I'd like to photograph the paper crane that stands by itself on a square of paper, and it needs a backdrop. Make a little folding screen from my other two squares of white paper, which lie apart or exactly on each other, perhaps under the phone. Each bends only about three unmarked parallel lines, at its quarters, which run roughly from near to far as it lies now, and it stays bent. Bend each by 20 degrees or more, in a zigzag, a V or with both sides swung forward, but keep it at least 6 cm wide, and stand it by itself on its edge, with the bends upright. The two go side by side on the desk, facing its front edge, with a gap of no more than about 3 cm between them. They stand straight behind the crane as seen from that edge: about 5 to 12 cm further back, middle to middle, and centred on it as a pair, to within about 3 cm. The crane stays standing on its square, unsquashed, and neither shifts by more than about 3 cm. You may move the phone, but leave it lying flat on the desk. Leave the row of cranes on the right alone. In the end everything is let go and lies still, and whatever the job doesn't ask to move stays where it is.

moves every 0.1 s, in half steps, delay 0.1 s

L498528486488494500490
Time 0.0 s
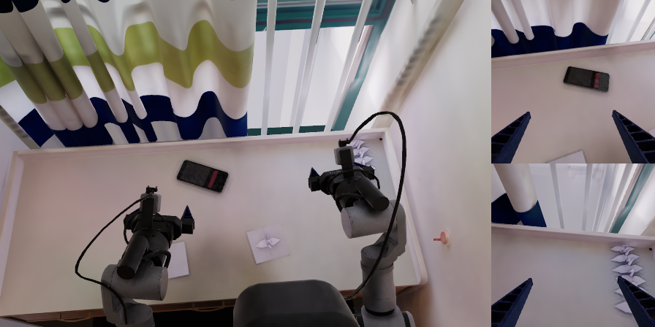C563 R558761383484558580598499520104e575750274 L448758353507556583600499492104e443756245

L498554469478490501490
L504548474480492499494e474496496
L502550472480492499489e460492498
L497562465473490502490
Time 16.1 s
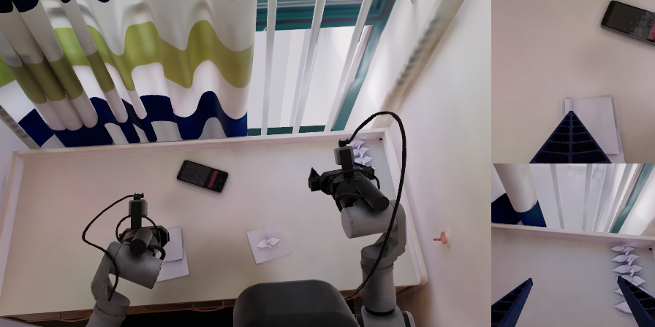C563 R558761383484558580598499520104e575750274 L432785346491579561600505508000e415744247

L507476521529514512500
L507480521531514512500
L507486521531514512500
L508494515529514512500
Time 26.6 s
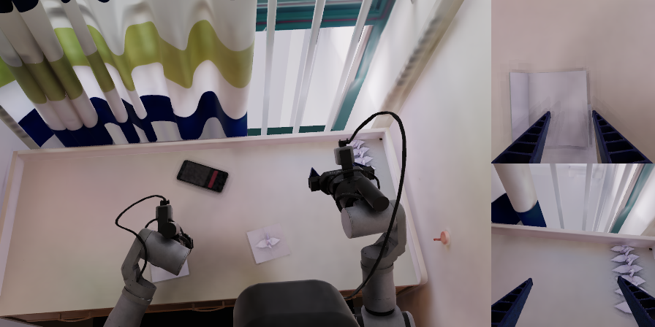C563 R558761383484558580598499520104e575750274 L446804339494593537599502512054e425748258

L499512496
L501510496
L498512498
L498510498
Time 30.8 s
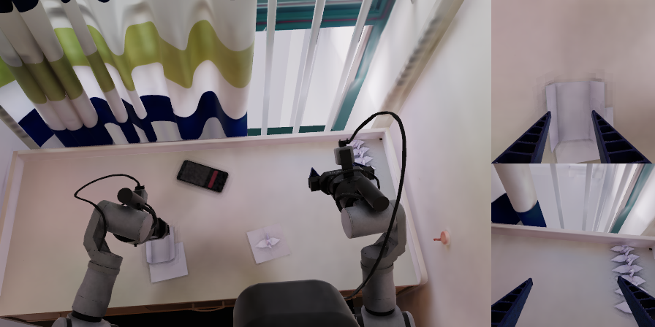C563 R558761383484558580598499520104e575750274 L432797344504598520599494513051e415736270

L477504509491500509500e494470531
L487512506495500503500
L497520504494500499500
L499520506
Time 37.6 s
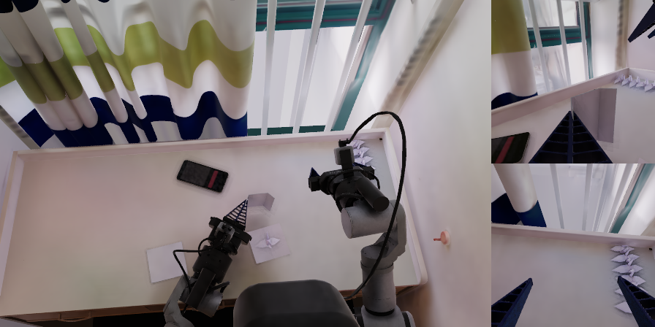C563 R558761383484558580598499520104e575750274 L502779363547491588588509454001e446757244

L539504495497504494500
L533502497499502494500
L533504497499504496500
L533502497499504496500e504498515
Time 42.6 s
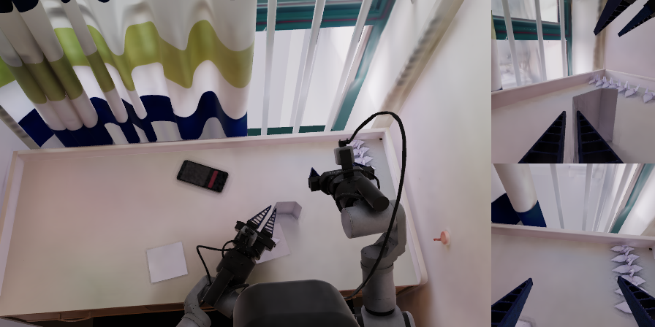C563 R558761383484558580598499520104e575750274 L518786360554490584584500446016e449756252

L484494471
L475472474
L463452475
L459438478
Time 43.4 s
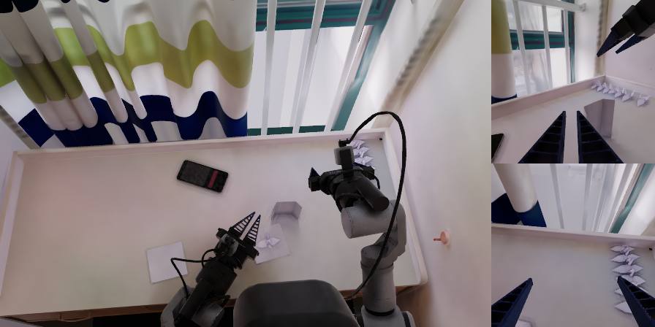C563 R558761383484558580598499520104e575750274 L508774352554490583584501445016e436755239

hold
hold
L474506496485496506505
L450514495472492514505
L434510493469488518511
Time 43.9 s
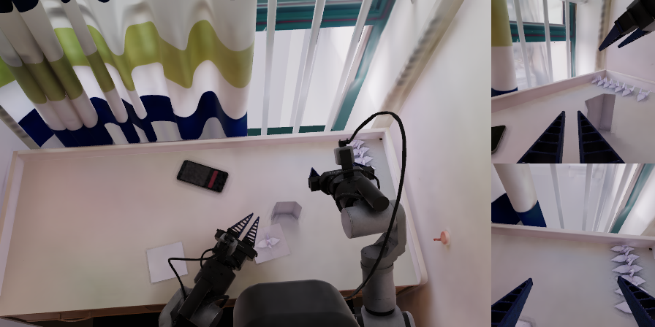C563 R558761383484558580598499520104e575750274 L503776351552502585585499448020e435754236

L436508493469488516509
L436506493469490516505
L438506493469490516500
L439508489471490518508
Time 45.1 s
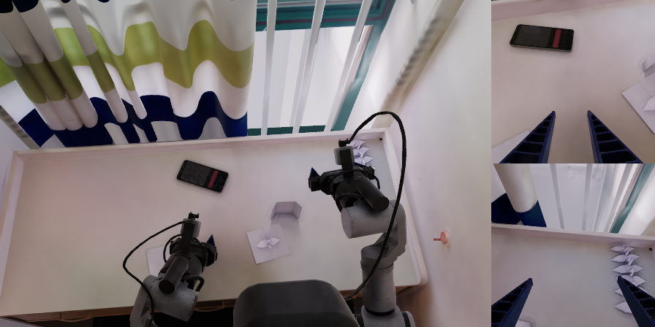C563 R558761383484558580598499520104e575750274 L468788340515569571598495483042e436755233

L459516476473476504506
L455518476473474504500
L457516478475474503500e488496539
L457518478475476503507e478494539
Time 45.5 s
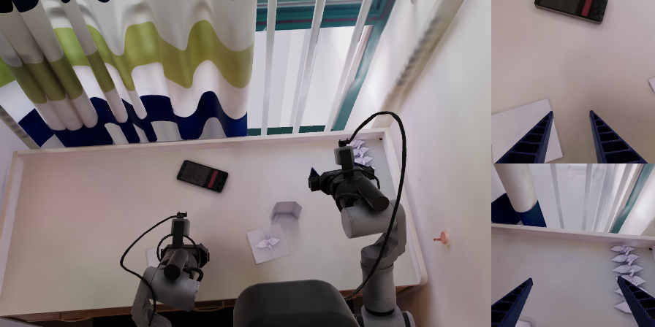C563 R558761383484558580598499520104e575750274 L459792334502582557600496503047e437755239

L464514481479482505507
L474512486483484504500
L485506494492490501500
L486504496494492501500e477490517
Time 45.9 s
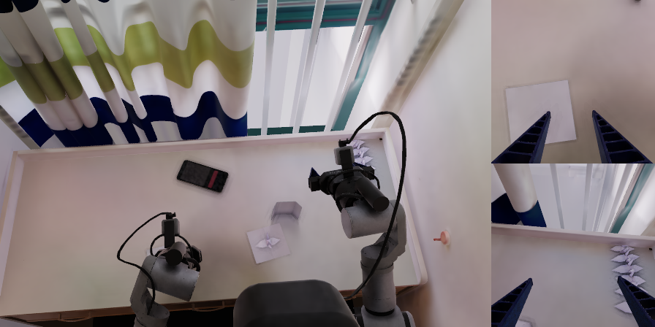C563 R558761383484558580598499520104e575750274 L453795331495588547599499513054e435754245

L485506492492492501500e473488520
L485506494492494503500
L491506495492494501500
L490504497494494501500
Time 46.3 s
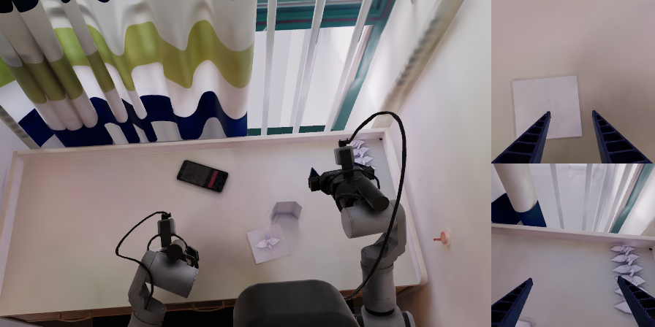C563 R558761383484558580598499520104e575750274 L450796329491591541598501519054e432753248

L490504497494494499500e484492514
L491504495494494499500e482490514
L486504496494496503500
L496504497
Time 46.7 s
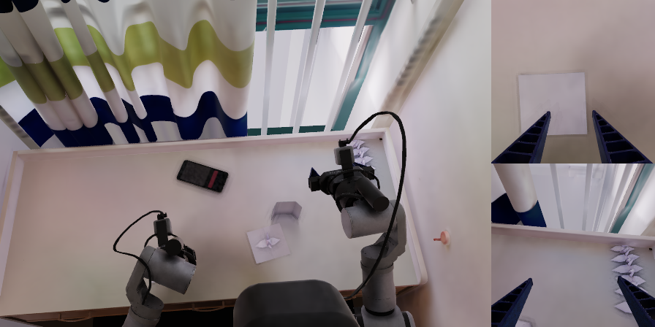C563 R558761383484558580598499520104e575750274 L448797328490592537597502522054e430752249

hold
hold
hold
L500512502
L500524502
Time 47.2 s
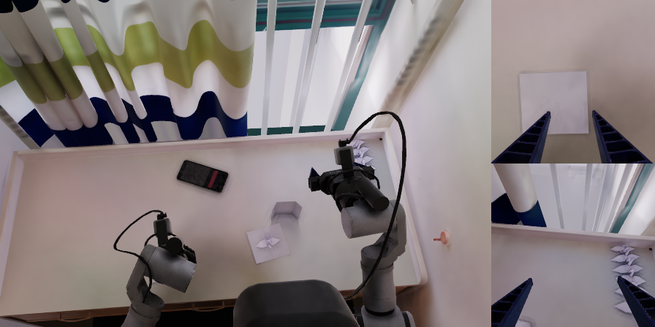C563 R558761383484558580598499520104e575750274 L448798328490593536597502523054e430752250

L500530498500498500500
L501530496
L502520498
L500516498
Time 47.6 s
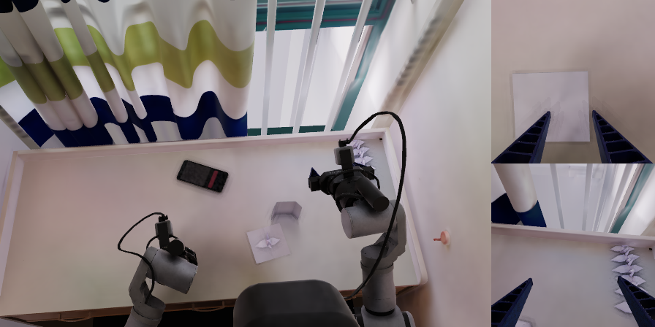C563 R558761383484558580598499520104e575750274 L448803328489593536597502523054e430752248

L502516500500498500500e490496499
L502518498e488496500
L500514500
L502512500
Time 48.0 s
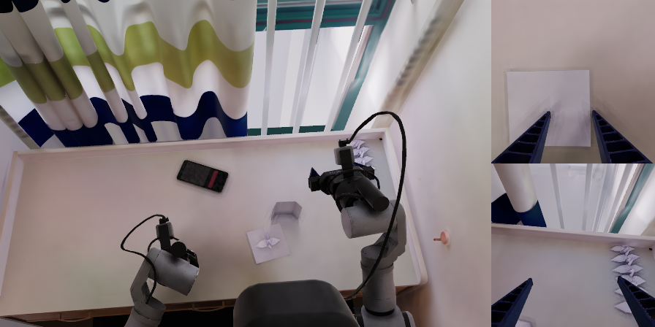C563 R558761383484558580598499520104e575750274 L448806328489593536597502524054e429752248

L500512500
L498510498
L497510495498498502495
L495510493497498506495
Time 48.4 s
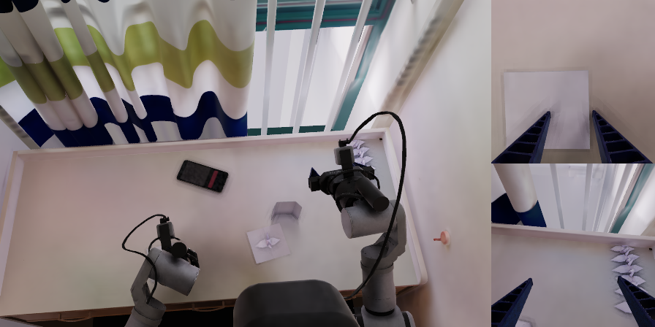C563 R558761383484558580598499520104e575750274 L448806329488592537597502525053e429752248

L495510491497500504491
L497510490496500501493e490496503
L495510489e490496503
L495510489
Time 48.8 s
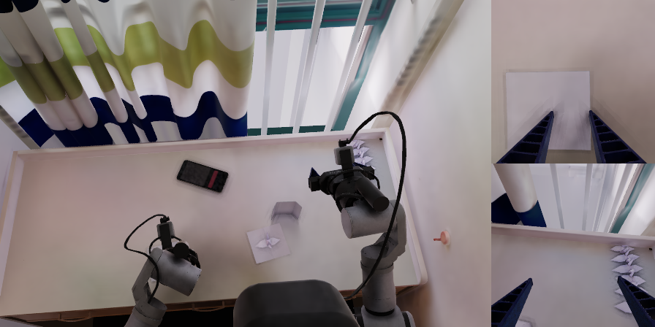C563 R558761383484558580598499520104e575750274 L448806329487592537597503525045e429752249

L495510489
L495510489
L495510489
L495510489
L495510489
L495510489
L495510489
L495510489
L495510489
L495510489
L495510489
L493508489496500497495
L491506489499500496495
L490504488499500490495
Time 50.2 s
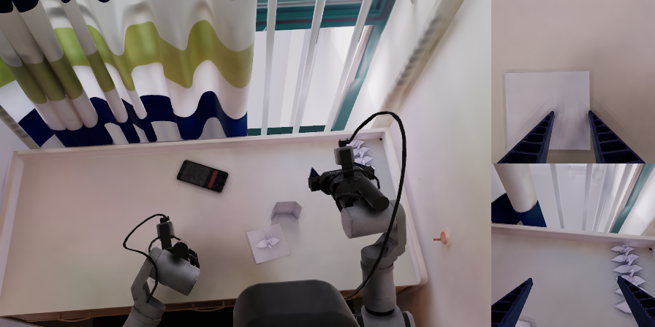C563 R558761383484558580598499520104e575750274 L448806329489592537597502524044e427751247

L488504488500500484508
L485502490504498472500
L484502488507498467500
L482502487507496465500
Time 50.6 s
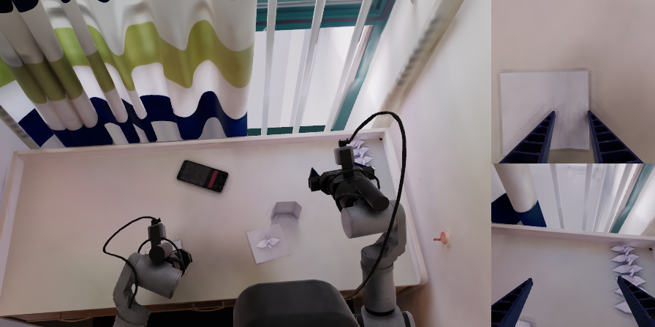C563 R558761383484558580598499520104e575750274 L448805329508591542596481523042e423750241

L480504487507496465500
L479506489505498462495
L477506489505498464495
L485496490503494494515
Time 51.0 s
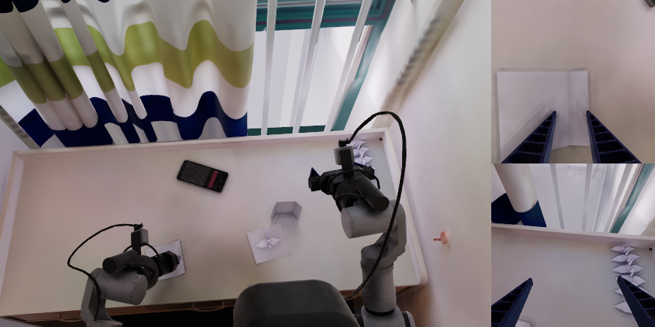C563 R558761383484558580598499520104e575750274 L446804328533582547587454520037e420748233

L493484493499492524518
L501474492501498535512
L498466498507498533500
L477478493510498532500
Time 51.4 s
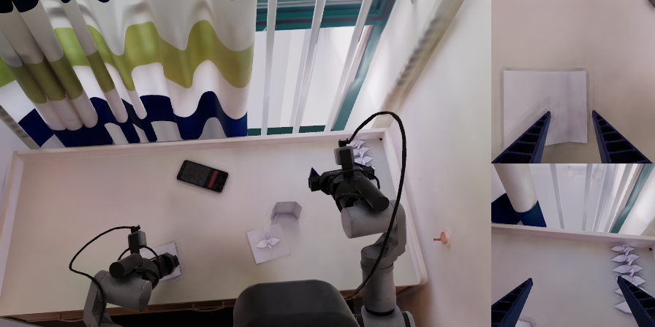C563 R558761383484558580598499520104e575750274 L442800327511586549593474525054e420747231

L465492487508500529500
L469500488505498519500
L479504493504500513500
L477510495504500513500
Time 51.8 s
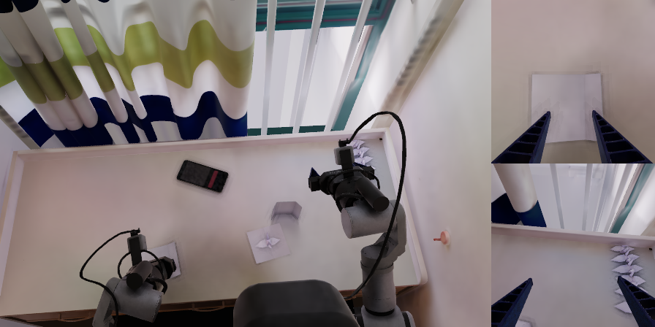C563 R558761383484558580598499520104e575750274 L437799325498585553596486525054e421747228

L479512493503500510500
L483512492501500508500
L485510494501500506500
L486508496501500506500
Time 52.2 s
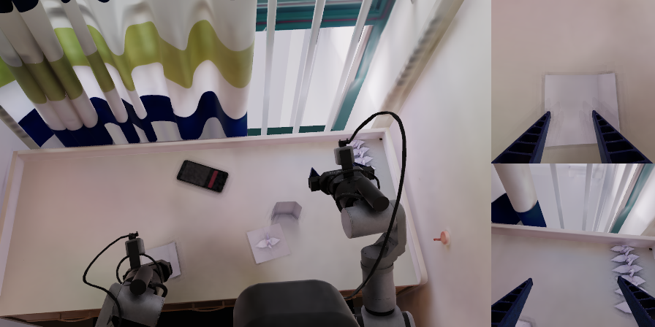C563 R558761383484558580598499520104e575750274 L433801324492583555597493525054e421747225

L486506496501500506500
L488506496501500506500
L488508496501500506500
L492506497
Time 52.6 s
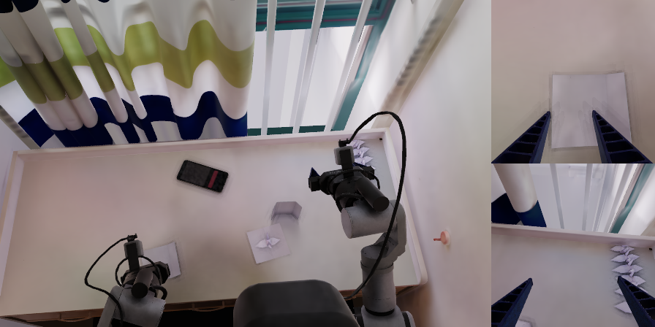C563 R558761383484558580598499520104e575750274 L431802323489582556597496525054e421747224

L496504497
hold
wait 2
L504480501
L508460501498500502500
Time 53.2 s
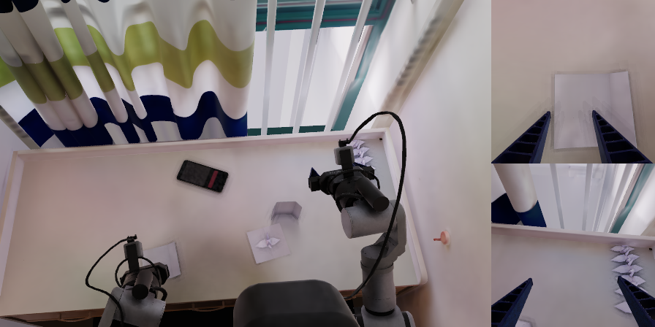C563 R558761383484558580598499520104e575750274 L430802322488583555597497525054e422747226

L534468515488500500500
L555490522476500499500
L569506524474502496500
L557508522478502499500
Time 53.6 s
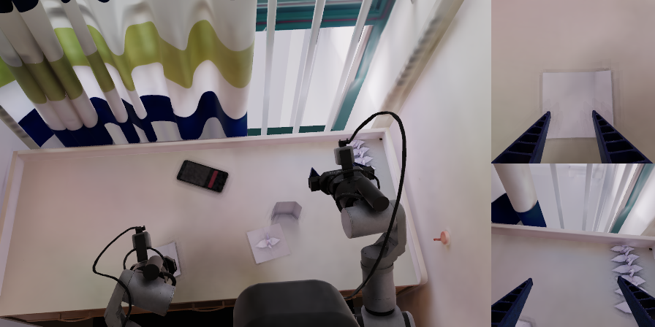C563 R558761383484558580598499520104e575750274 L438799325488590543597501525054e423749237

L542508514482500497500
L523516509492500499500
L509524505
L506526501
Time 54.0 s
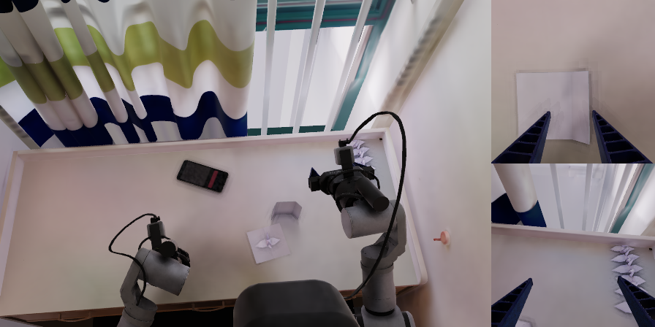C563 R558761383484558580598499520104e575750274 L444802327488593536597503525054e427751247

L504518499e490496501
L502514498e488494500
L500512500
L502508500
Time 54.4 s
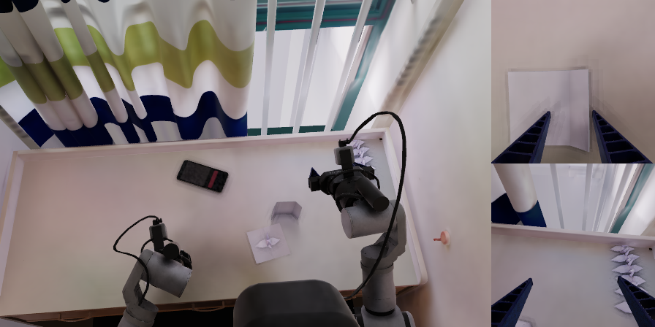C563 R558761383484558580598499520104e575750274 L444805327488593536597502525054e426751247

L500510500
L500512500
L500510500
L499508496498500502495
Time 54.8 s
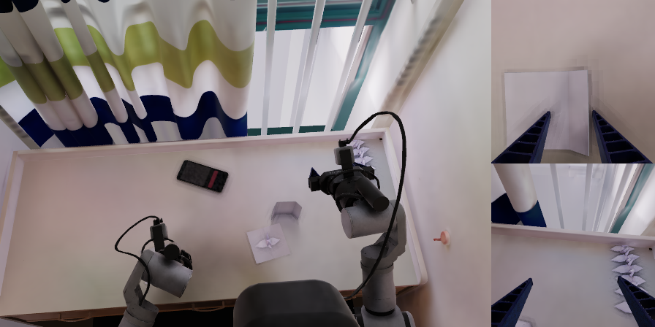C563 R558761383484558580598499520104e575750274 L444806328488592537597502525054e426750247

L497508494497500504495e491496507
L497508494495500503491e489494507
L497508492496500501493
L497508490
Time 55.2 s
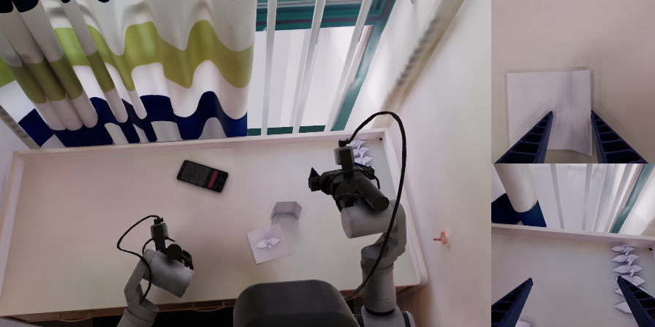C563 R558761383484558580598499520104e575750274 L444806328487592537597504525046e425750247

L497508490
L497508490
L497508490
L497508490
L497508490
L497508490
L497508490
L497508490
L497508490
L497508490
L497508490
L497508490
L495506489498500498495
L493506489499500496495
L490506488500500488495
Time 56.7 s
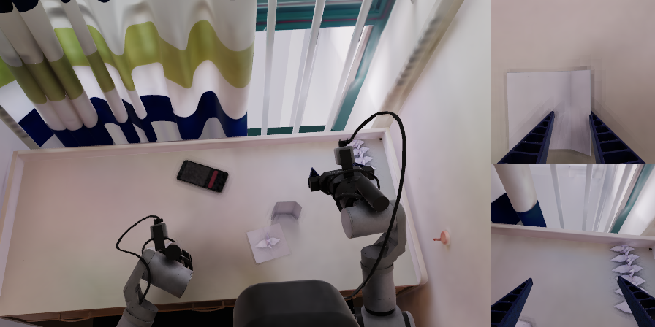C563 R558761383484558580598499520104e575750274 L444806328489592537597502524043e424750246

L490504488500498484495
L486502488504498474495
L486502488505498466495
L484502488507498463495
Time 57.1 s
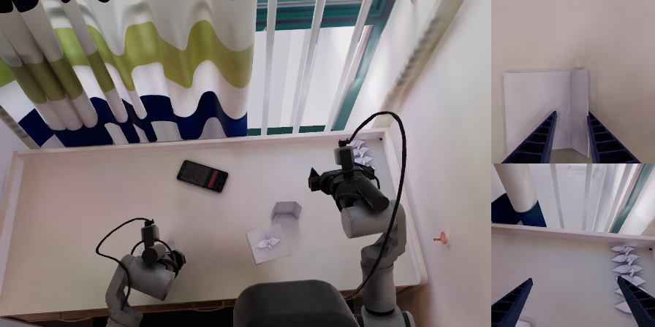C563 R558761383484558580598499520104e575750274 L443805328507591542596482523037e420748240

L484502488507498463495
L487490490507496477519
L491478493505494493521
L491470493506496513513
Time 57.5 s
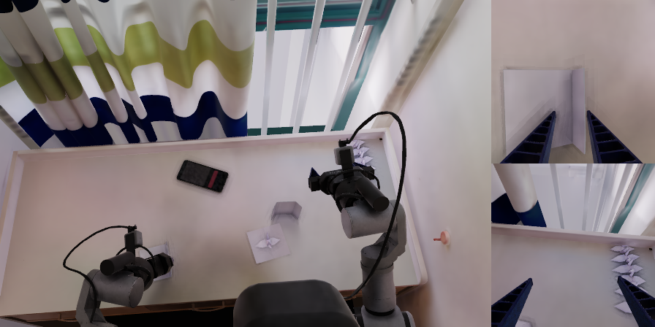C563 R558761383484558580598499520104e575750274 L441803326522586547591465523052e417746232

L484468496508496527500
L473480490510498532500
L463490487508498529500
L473498488505498519500
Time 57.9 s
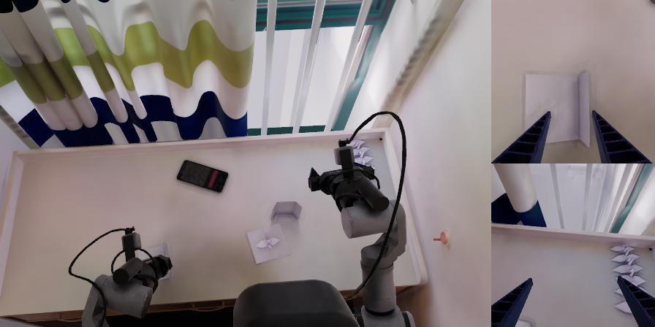C563 R558761383484558580598499520104e575750274 L434799325501585552595483525053e418745228

L483504494504500513500
L481512493503500510500
L481512491503500508500
L483512494503500508500
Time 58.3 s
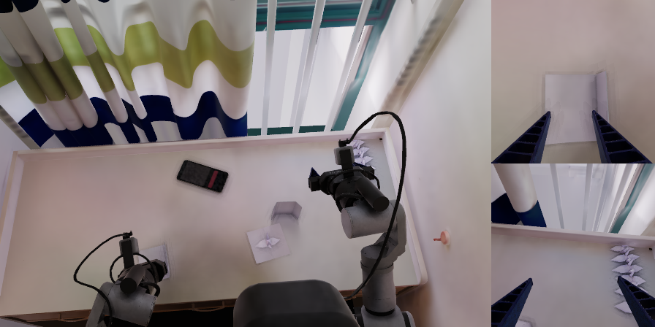C563 R558761383484558580598499520104e575750274 L430800324494584555596491525053e418745225

L487510494501500506500
L493508495501500504500
L490506497501500506500
L492508497
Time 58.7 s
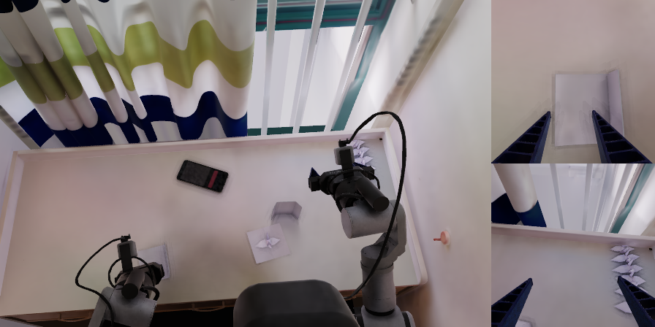C563 R558761383484558580598499520104e575750274 L427802323490583556597495525053e418744223

L492506497501500504500
L492506497
L498504498
hold
